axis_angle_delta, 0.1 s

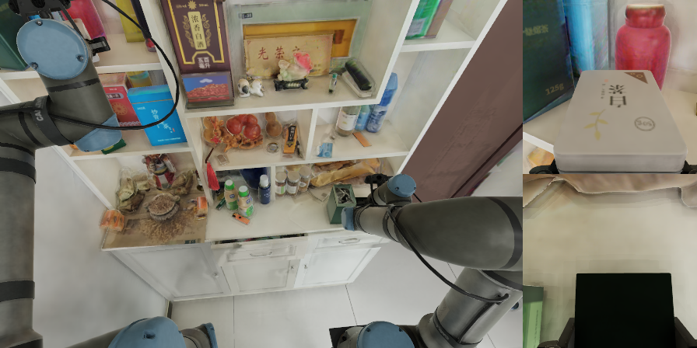R 501 -487 33, 34 -2 -94, -6 -100 -1, 75. L 592 368 708, 85 41 -34, 44 -90 0, 77. Camera -44 -18 972, 64 -4 -77, -8 -100 -2

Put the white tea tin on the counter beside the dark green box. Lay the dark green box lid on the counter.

right position: 0.0 0.0 -1.1; rotation: 0.31 0.82 0.49 0.1; gripper: 7.4
left position: -1.5 0.0 0.0; gripper: 5.3
